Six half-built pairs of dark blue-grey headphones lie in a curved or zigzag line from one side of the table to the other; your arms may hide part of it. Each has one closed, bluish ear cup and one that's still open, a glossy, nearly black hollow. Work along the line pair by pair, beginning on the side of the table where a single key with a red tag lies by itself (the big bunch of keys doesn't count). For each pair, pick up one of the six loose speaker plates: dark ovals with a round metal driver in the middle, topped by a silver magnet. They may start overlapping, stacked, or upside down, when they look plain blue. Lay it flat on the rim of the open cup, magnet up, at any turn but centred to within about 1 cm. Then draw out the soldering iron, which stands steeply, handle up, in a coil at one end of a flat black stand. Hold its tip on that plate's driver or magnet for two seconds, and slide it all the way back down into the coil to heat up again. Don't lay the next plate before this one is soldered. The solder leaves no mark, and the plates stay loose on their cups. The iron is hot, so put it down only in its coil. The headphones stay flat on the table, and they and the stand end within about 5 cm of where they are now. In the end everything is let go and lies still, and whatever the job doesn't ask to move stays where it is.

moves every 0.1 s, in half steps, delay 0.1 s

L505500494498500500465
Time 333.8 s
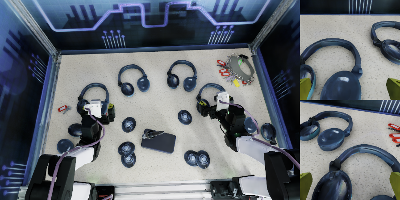C567 R566708340479543588597494525093 L433708334495537593600501505093

L507500489494500499465
L517500476488502499482
L526496462484502498500
L538492446478502498500
L541500432470500497500
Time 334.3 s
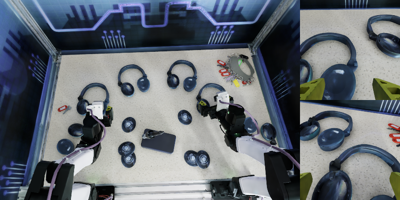C567 R566708340479543588597494525093 L437708330498543590600502502059

L541512420460498498500
L537518413456496497500
L528516426460494500500
L527506430462494498500
L529500431462494498500
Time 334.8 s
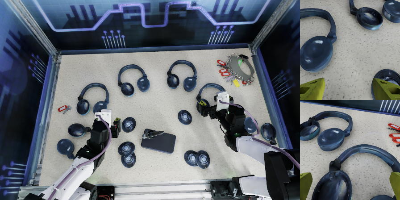C567 R566708340479544588597494525093 L447710316504561579600500496059

L529494433466494498500
L532492429466494498500
L532494425464494500500
L527492432468492501500
L523488438472492501500
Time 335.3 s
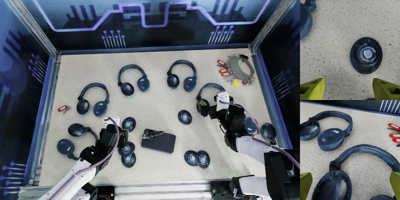C567 R566708340479544588597494525093 L457712302508578562600497492059

L516488445476490501500
L513488451478492502500
L508488465484492502500
L505488472486492501500
L507490475488494501500
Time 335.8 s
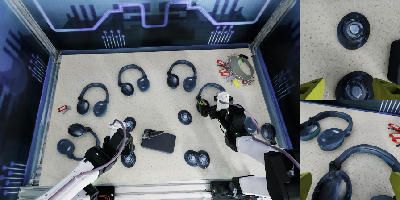C567 R566708340479544588597494525093 L462712293507586550600496493059

L508490479488496501500
L512490479490498501500
L512488481490498499500
L514488481490498499500
L512488481490498499500
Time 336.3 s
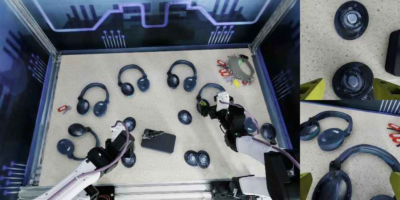C567 R566708340479544588597494525093 L463712289506589545600496493059

L512488485490498499500
L507490489492498499500
L507488493
L507488495
L506488497
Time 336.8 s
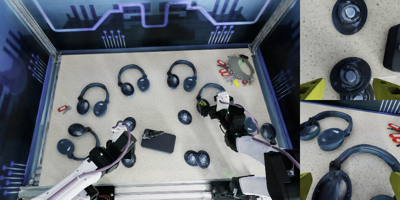C567 R566708340479544588597494525093 L464712287506590542600496494059

L506488497
L504490498
L500496496
L498500498
hold
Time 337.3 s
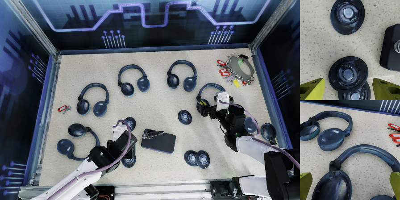C567 R566708340479544588597494525093 L465711287506591541600495495059

hold
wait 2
L502506502
L502516502
L502534500
L502546500504500498500
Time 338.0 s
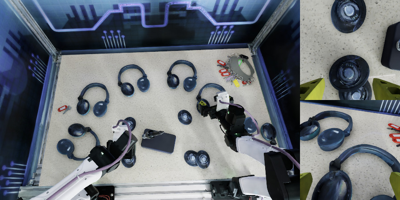C567 R566708340479544588597494525093 L465711287506591540600496495059

L500546498
L500544498
L504536502506500499500
L502536502
L498532502
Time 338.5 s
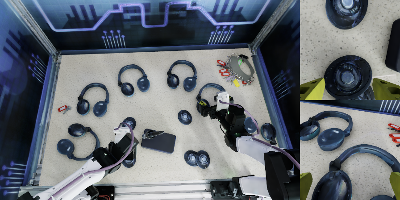C567 R566708340479544588597494525093 L465718286506591540600496494059

L496528502
L496528502
L494530499
L494528499
L494524499
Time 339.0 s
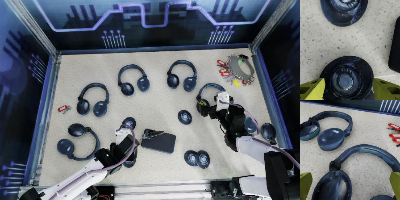C567 R566708340479544588597494525093 L466721286507591540600495494059

L494518501
L492516501
L490514499
L488514499
L488516499
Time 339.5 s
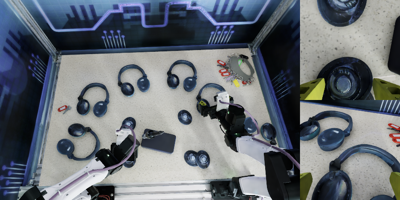C567 R566708340479544588597494525093 L467722286508591541600494494059

L488512499
L494504503
L494502501
L494502499
L494502497
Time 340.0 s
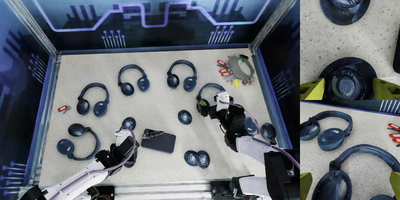C567 R566708340479544588597494525093 L466724286507590542600495494059

L496502498
L496502498
L496502498
L496502498
L496502498
L498502498
L498502498
L498502498
R493498493500496500476 L498502498498500500461
R487496489498494500476 L498502498498500500461
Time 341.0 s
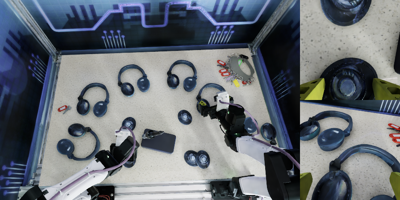C567 R566708340479544588597494525088 L465724286507590543600495494051

R471488473496486500487 L498500498498500500476
R454480457496478500500 L500496498500500498476
R438468443496468500500 L502490498500500498476
R428466436494464499500 L504482500502500496490
R434478439492466499500 L504476502
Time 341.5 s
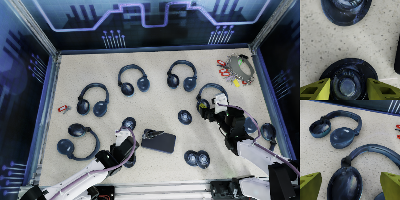C567 R561705334472545585594495533070 L465724286507590543600496494044

R433486433488464499500 L504466504505500492490
R433488429486462499500 L505456509507500493490
R427484424486460499500 L509448513509500491490
R444484442490468501500 L512452515509500491490
R444480444490468501500 L508446523509498489490
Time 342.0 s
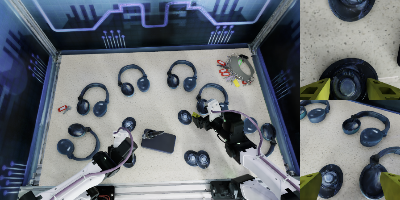C567 R549701323456549575585496552070 L463722284505591542600497494044

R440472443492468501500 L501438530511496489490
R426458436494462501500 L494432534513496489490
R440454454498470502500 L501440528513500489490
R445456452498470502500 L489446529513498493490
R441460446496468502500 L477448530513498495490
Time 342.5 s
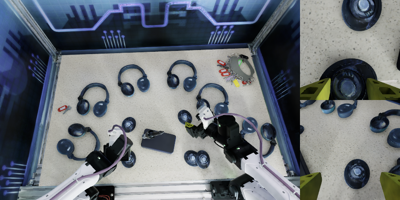C567 R538699313444554563575499567070 L460717286505589545600495499032

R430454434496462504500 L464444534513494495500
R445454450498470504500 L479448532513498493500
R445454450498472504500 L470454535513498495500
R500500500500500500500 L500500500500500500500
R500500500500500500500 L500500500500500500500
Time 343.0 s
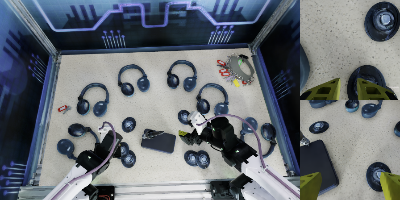C567 R528695304435557551562502578070 L450714289499588547600497507020

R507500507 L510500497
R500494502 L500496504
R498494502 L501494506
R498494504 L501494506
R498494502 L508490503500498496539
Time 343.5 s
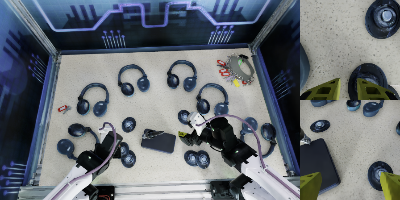C567 R529696303435557550563502578070 L451715288499589546600498505020

R500494504 L516488500499500494539
R498494502 L529488493493502489521
R498494502 L541486490492504485500
R498494502 L553496489490506481500
R500494504 L557502490490506479500
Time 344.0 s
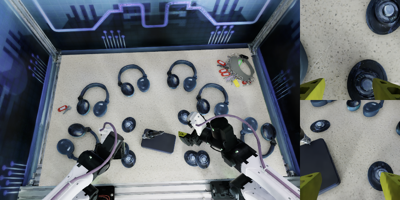C567 R529696303435557550563502578070 L452716286500591542600497506058

R500494504 L547500495494504481500
R498494502 L540504500498504484500
R498494502 L534508506502502484500
R498494502 L531516507501504486500
R500496502 L528520505501504488500
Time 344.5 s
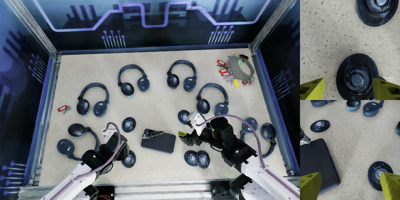C567 R529696303435557550563502578070 L456718285504592538600493506058

R500494502 L526510505501504490500
R498496502 L527508507503504488500
R500496502 L528508505503504488500
L526514503503504490500
L524508502503504490500
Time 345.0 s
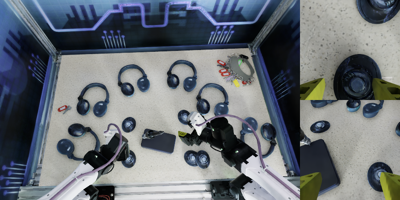C567 R529696304435557551563502578070 L456722284505592538600493506058

L524504504503504490500
L523502506503504490500
L522502504501504492500
L520502504501504492500
L518500502501504492500
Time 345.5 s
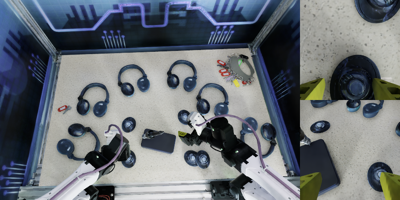C567 R529696304435557551563502578070 L457723285506592539599491506058

L518500500501504494500
L516500500501504494500
L516500500501504494500
L514500499499504494500
L512500499
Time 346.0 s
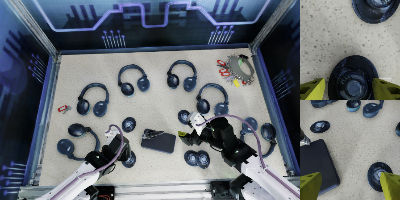C567 R529696304435557551563502578070 L458723285507592539599491505058

L508500499
L506498501
hold
hold
hold
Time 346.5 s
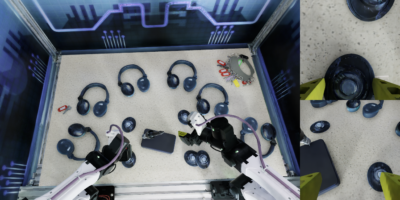C567 R529696304435557551563502578070 L459723285509592538599488504058

hold
L500502502
L500504500
L500504500
L498504498
L498504498
L496504498
L498502498
hold
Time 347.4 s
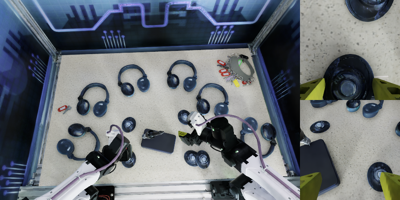C567 R529696304435557551563502578070 L460724285510592538599488503058

hold
hold
R493496493500496500500 L498500500500498502461
R487492489500494500500 L498500500500498502461
R473484473498486502500 L498498502502498500477
R462480460496480502500 L498496504504498500477
